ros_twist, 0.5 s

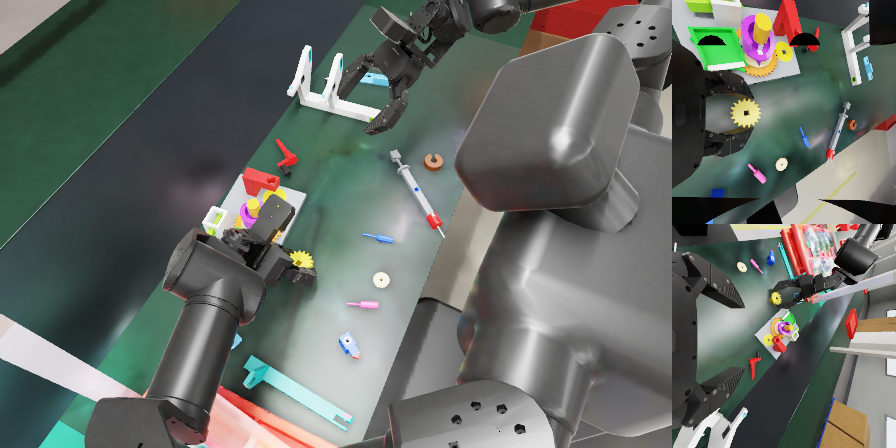R 398 -284 190, 41 58 -71, 82 -58 0, 108. L 368 -17 38, -11 -48 -87, -98 22 0, 57. Camera 101 321 886, 25 -46 -85, -88 -47 0

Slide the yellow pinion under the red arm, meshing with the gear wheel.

right_twist: {linear: {x: 0.000, y: 0.000, z: 0.000}, angular: {x: 0.00, y: 0.00, z: 0.00}}
right_gripper: {position: 0.108}
left_twist: {linear: {x: 0.001, y: -0.001, z: 0.080}, angular: {x: 0.00, y: 0.00, z: 0.00}}
left_gripper: {position: 0.017}
